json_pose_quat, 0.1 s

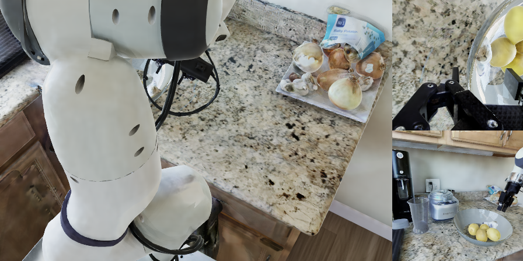R 454 229 134, -6 41 -91, -23 88 41, 60. Camera -168 -206 846, 54 31 -78, 49 -87 0
{"arm": {"position": [0.454, 0.229, 0.134], "rotation": [0.003, 0.120, -0.970, -0.210], "gripper": 0.060}}

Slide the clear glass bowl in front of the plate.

{"arm": {"position": [0.449, 0.219, 0.137], "rotation": [0.008, 0.076, -0.966, -0.247]}}
